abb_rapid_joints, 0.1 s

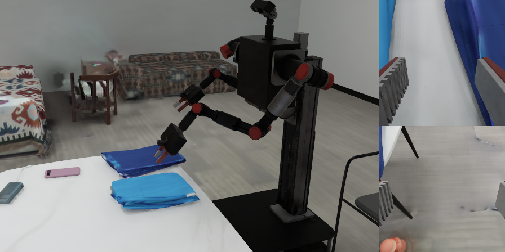R joints 67 -78 -65 -136 29 64 -8, 318 -411 172, 80 -2 -61, -2 -100 1, 70. L joints -112 -113 138 -70 23 72 -54, 566 47 93, 61 -12 -78, -4 -99 13, 45. Camera 1029 1741 888, -32 -88 -34, -94 34 0
T_ROB_R: MoveAbsJ [66.5,-78.3,-64.8,-135.8,29.1,64.4,-8.3], vmax, fine, tool0;
T_ROB_R: g_MoveTo 70.0;
T_ROB_L: MoveAbsJ [-112.0,-113.2,137.8,-70.1,23.0,72.4,-53.7], vmax, fine, tool0;
T_ROB_L: g_MoveTo 44.8;

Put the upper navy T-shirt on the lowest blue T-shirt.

T_ROB_L: MoveAbsJ [-113.7,-118.8,139.0,-57.4,26.7,66.3,-60.1], vmax, fine, tool0;
